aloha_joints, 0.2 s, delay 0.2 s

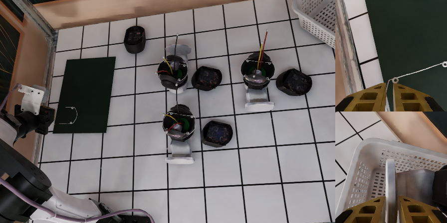R joints -5 141 149 -65 -29 -57, 587 -278 185, 52 44 -74, 80 -56 23, 11. L joints 50 99 59 -24 31 58, 315 541 71, 64 -4 -77, -23 -96 -14, 4. Camera -10 -20 877, 36 22 -91, 8 -98 -20
[0.870, 1.724, 1.030, -0.412, 0.537, 1.007, 0.04, -0.079, 2.458, 2.592, -1.127, -0.501, -0.990, 0.12]

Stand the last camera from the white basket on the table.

[0.870, 1.725, 1.030, -0.410, 0.537, 1.007, 0.00, -0.084, 2.421, 2.593, -1.092, -0.511, -0.987, 0.00]
